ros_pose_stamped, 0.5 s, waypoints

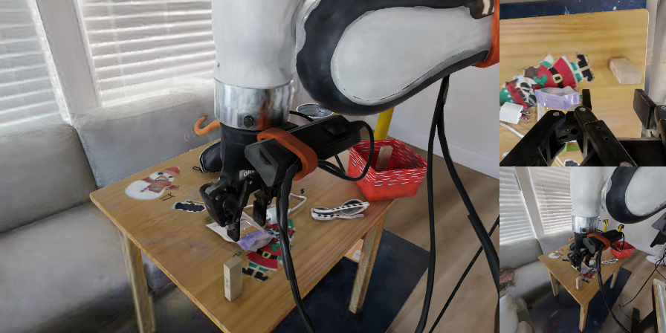R 533 292 124, 2 1 -100, 23 97 1, 47. Camera 328 586 445, 48 -70 -52, -82 -57 1
pose: {position: {x: 0.5329, y: 0.2918, z: 0.1243}, orientation: {x: 0.116, y: 0.993, z: 0.006, w: 0.009}}
gripper: {position: 0.0471}

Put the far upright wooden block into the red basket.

pose: {position: {x: 0.5371, y: 0.3236, z: 0.1248}, orientation: {x: 0.106, y: 0.994, z: -0.001, w: -0.003}}
gripper: {position: 0.0467}
